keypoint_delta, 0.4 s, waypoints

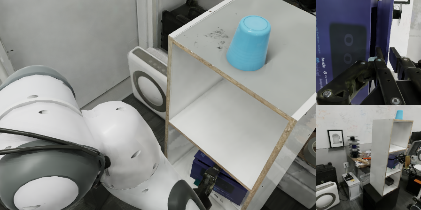R 169 845 435, 52 19 83, 9 -98 16, 17. Camera 745, 0 78 62, 100 0 0

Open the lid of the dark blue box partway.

R510500504500502499500502499
